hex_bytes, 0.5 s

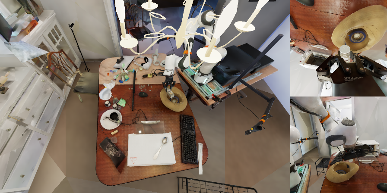R 237 988 722, 2 84 -54, 95 14 26, 44. Camera 1195, 0 84 55, 100 0 0

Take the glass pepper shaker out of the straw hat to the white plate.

83C4EE89C9597969EFF38
